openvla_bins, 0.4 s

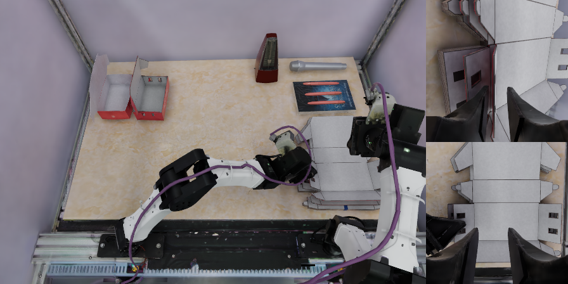R 403 1 828, 4 -27 96, 100 -1 -4, 34. L 318 96 976, 65 -15 74, 66 -37 -65, 21. Camera 969, -4 -49 -87

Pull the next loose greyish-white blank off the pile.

128 128 128 128 128 128 98 129 127 127 128 129 127 0
